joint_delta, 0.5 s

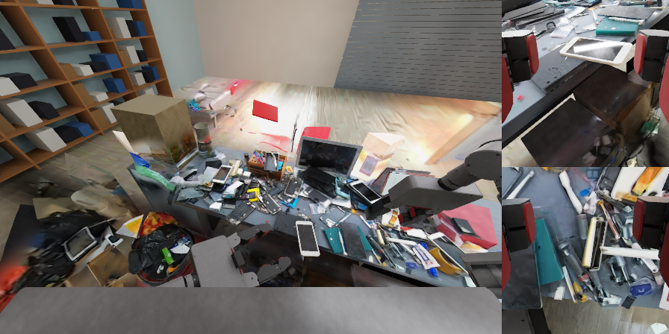R joints 145 -55 65 97 48 -120 -142, 534 -565 119, 24 -5 -97, -20 -98 0, 106. L joints -71 -69 165 -123 40 31 -18, 414 -83 130, 48 -82 -33, -88 -43 -21, 106. Torso joints 532. Base. Camera 131 1 756, 75 0 -66, 0 -100 0

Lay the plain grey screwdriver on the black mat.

R521488474436506513453431 B500500499
